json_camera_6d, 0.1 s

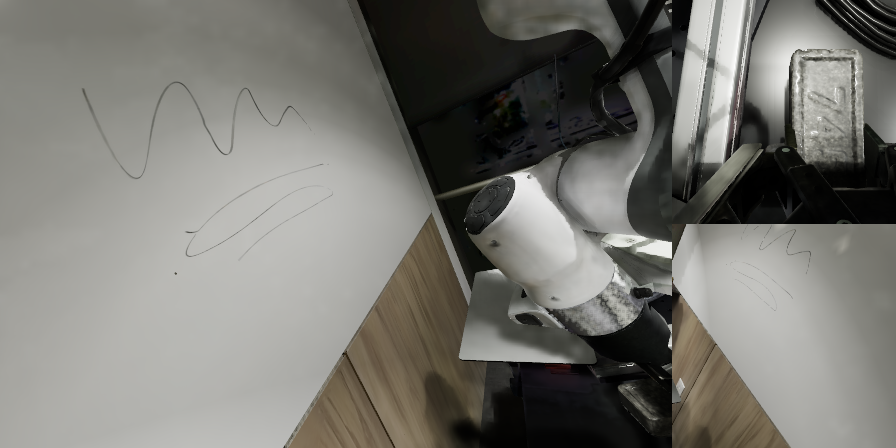R 423 202 323, 76 65 8, -14 27 -95, 48. Camera 462, -43 -88 -18
{"arm": {"position": [0.423, 0.202, 0.323], "rotation": [0.641, -0.708, -0.295, -0.136, 0.273, -0.952], "gripper": 0.048}}

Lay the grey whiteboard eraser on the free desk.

{"arm": {"position": [0.420, 0.221, 0.322], "rotation": [0.634, -0.719, -0.286, -0.130, 0.265, -0.955], "gripper": 0.008}}
